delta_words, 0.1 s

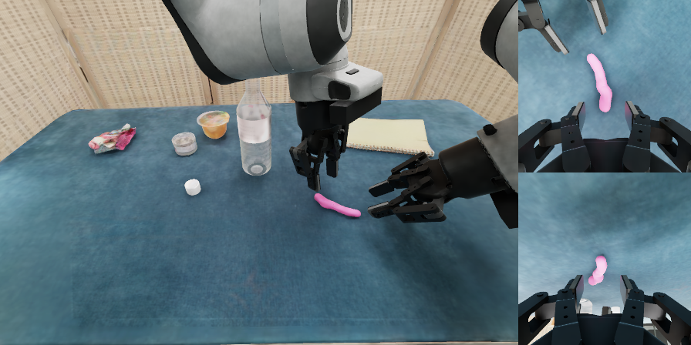R 203 315 271, -63 74 24, -36 -1 -93, 43. L 114 306 326, 16 97 -19, -75 0 -66, 47. Camera 375, -2 67 74, 100 3 0

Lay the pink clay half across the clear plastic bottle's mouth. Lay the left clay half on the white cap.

R left 2 down 2 away 1 tipaway 0 open 1 L down 3 near 1 tipaway 0
